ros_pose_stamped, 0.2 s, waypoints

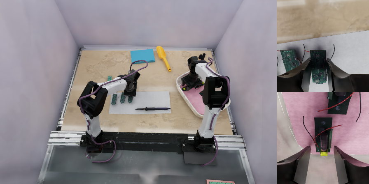R 398 -270 37, 8 -15 -99, -86 -50 0, 47. L 324 119 28, 34 -3 -94, -8 -100 0, 28. Camera -163 24 977, 47 4 -88, 5 -100 -2
right_pose: {position: {x: 0.3984, y: -0.2703, z: 0.0366}, orientation: {x: 0.864, y: -0.496, z: 0.073, w: 0.042}}
right_gripper: {position: 0.0469}
left_pose: {position: {x: 0.3236, y: 0.1190, z: 0.0277}, orientation: {x: 0.984, y: -0.037, z: 0.173, w: 0.009}}
left_gripper: {position: 0.0284}

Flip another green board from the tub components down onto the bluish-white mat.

right_pose: {position: {x: 0.3955, y: -0.2714, z: 0.0250}, orientation: {x: 0.862, y: -0.499, z: 0.066, w: 0.052}}
right_gripper: {position: 0.0476}
left_gripper: {position: 0.0101}
